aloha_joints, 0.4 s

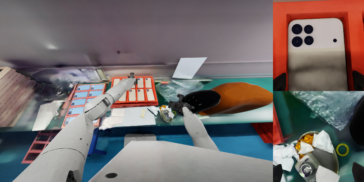R joints 21 -24 4 122 -70 -54 -59, 411 -297 240, 46 -12 -88, -26 -96 0, 89. L joints 44 18 -62 -51 79 34 -33, 757 113 134, 49 1 -87, -1 -100 -1, 85. Torso joints -121. Base. Head 0 60. Camera 161 58 929, 51 0 -86, 0 -100 0
[0.762, 0.317, -1.086, -0.894, 1.380, 0.590, -0.584, 0.94, 0.365, -0.413, 0.062, 2.125, -1.230, -0.949, -1.037, 0.99, -0.121, 0.000, 0.000, 0.000, 0.000, 1.046]

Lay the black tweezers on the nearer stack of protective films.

[0.760, 0.336, -1.063, -0.981, 1.408, 0.619, -0.653, 0.94, 0.365, -0.413, 0.062, 2.125, -1.230, -0.949, -1.037, 0.99, -0.121, 0.000, 0.000, 0.000, 0.000, 1.046]
